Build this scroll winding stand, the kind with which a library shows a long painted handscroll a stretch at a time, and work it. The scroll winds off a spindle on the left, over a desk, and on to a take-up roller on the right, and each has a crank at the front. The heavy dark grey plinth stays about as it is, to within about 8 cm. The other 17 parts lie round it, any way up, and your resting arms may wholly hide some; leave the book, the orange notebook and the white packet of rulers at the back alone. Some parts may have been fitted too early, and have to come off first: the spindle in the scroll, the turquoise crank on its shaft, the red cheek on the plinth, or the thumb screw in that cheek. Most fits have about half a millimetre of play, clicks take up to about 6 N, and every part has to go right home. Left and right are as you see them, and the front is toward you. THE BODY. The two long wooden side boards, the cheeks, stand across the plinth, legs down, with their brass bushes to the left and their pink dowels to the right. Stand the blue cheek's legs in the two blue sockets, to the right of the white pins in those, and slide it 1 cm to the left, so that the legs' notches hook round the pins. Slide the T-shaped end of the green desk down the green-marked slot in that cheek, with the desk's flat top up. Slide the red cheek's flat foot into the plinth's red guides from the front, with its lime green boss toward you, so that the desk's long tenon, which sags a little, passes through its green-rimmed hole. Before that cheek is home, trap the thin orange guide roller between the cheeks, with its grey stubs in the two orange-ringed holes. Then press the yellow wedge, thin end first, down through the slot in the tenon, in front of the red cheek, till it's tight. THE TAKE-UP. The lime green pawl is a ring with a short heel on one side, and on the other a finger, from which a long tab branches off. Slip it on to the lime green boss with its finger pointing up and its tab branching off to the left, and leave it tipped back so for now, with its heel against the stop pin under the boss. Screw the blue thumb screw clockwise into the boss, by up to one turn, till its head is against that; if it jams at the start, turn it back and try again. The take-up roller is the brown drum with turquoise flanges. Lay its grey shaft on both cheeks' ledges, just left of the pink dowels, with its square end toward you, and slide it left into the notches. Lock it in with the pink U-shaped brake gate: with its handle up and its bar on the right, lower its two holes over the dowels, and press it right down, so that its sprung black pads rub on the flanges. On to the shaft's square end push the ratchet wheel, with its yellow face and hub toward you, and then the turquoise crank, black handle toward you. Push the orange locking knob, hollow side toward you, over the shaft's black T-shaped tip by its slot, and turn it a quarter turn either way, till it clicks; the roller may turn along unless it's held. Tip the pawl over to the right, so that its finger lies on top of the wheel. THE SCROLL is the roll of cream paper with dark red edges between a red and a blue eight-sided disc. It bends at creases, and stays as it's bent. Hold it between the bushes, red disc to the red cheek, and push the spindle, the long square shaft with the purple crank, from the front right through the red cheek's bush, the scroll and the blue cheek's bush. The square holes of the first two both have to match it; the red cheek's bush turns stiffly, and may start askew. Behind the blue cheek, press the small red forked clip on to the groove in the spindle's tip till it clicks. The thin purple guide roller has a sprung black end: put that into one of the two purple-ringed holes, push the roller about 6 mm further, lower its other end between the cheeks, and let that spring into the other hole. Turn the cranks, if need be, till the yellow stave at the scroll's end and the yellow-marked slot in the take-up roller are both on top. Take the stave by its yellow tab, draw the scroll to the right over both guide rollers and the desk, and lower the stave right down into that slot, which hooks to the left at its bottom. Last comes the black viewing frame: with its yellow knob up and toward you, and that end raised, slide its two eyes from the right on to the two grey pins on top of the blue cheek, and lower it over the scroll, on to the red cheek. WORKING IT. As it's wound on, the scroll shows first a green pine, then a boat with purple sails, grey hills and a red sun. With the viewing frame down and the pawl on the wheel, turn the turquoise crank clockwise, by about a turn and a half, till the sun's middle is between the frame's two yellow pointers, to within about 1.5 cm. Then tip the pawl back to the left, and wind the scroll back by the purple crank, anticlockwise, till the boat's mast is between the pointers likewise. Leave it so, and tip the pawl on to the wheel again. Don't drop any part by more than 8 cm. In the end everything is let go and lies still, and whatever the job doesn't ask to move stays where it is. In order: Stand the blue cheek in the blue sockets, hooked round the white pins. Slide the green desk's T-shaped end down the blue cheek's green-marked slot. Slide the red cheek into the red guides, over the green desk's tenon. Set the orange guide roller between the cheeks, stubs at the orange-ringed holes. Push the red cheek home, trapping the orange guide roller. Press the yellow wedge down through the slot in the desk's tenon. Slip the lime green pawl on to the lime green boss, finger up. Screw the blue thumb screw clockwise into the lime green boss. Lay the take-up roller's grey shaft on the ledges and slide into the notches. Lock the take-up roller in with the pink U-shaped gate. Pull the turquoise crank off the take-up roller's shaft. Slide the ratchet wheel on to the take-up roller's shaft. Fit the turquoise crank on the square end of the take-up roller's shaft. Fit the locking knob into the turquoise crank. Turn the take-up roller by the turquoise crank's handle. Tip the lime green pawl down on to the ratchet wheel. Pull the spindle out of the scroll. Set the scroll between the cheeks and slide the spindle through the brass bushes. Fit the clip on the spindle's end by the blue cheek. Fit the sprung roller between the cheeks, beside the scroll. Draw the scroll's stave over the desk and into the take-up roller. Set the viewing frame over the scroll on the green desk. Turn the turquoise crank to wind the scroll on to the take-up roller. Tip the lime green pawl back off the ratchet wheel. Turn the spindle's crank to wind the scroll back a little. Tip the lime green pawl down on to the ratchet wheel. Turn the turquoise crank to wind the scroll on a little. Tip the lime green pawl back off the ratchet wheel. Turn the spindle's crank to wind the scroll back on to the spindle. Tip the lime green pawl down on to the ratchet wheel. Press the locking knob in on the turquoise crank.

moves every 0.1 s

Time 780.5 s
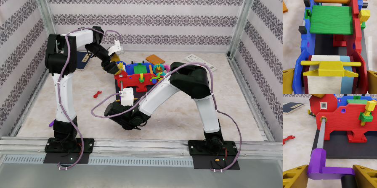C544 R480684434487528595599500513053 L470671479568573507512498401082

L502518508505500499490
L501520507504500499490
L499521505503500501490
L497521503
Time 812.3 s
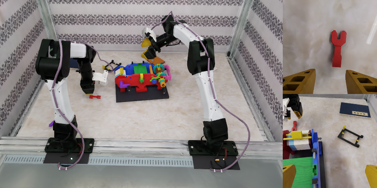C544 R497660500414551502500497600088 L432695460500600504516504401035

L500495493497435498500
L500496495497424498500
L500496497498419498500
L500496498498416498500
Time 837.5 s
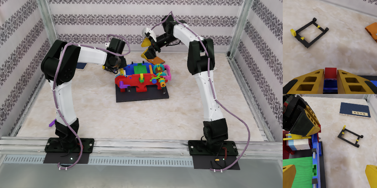C544 R497660500414552502500497600088 L466675493504563578597480511013

L499494502503498499490
L499494502503498499490
L499494503503499499490
L499494503503499499490
L499492504504499499490
L500489505504498499490
L500488506504498499490
L499486506505498499490
L500486506505498499490
L500487506505498499490
L500487506505498499490
L499487506505498499490
L500487506505498499490
L500487506504498499490
L500487506504498499490
L500487506504498499490
L500487506504498499490
L500488506504499499490
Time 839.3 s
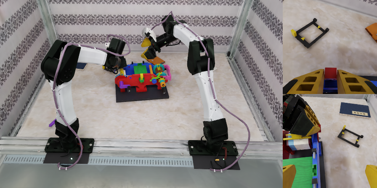C544 R497660500414552502500497600088 L466675493503563578597480512013

L500488506504499499490
L500489505504499498490
L501489505503499498490
L501490505503499498490
L501490504503500498490
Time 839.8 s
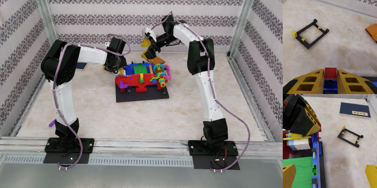C544 R497660500414552502500497600088 L466674493503562578597481512013

L501491504503500498490
L502492504503500498490
L502492503503500498490
L502492503503500498490
L502492503503500498490
L502492503503500498490
L502493503503500498490
L502493503503500499490
L502494502
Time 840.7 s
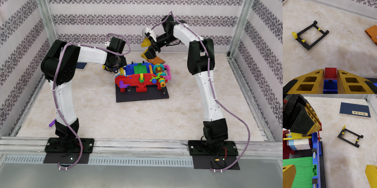C544 R497660500414552502500497600088 L466673494502562579597480512013

L502495502
L502496502
L502496502
L502497502
L501497502
L500500501499501500490
L500503500497502501490
L500503500496502501490
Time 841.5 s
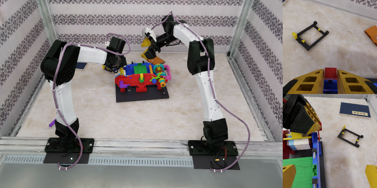C544 R497660500414552502500497600088 L466673494502562579597480512013

L501505499496502501490
L501508498496502500490
L500511498496502501490
L500512498496502501490
L501513498496502501490
L501514498496502501490
L501514498496502501490
L501514498496502501490
L501514498496502501490
L501514498496502501490
L501514498496502501490
L501514498496502501490
L501513498496502501490
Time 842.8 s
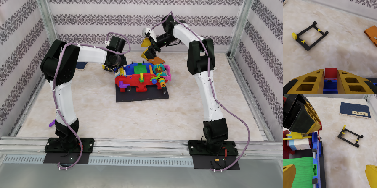C544 R497660500414552502500497600088 L466672494503562579597481512013

L500513498496501501490
L500512498497501501490
L500512498497501501490
L500514498496501501490
L500516497496501501490
L500517497496501501490
L499517496495501501490
L499517496495501501490
L499517496495501501490
L499517496495501501490
L500517496495501501490
L500517496495500501490
L500517496495500501490
L499517496495501501490
L499517496495501501490
L499517496495501501490
L500517496495500501490
L499513496495500501490
L498509496495501501490
L498510495495501501490
L499511495495501501490
